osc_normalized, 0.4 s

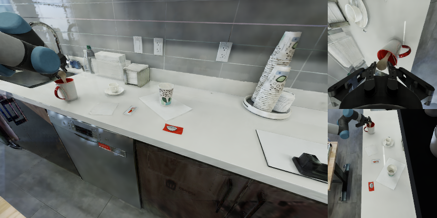R 590 300 160, 53 39 -75, -85 19 -50, 35. Camera 155 -443 385, 79 30 -53, 37 -93 3

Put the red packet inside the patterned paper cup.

[0.000, -0.065, 0.115, -0.005, 0.003, 0.003, -0.43]
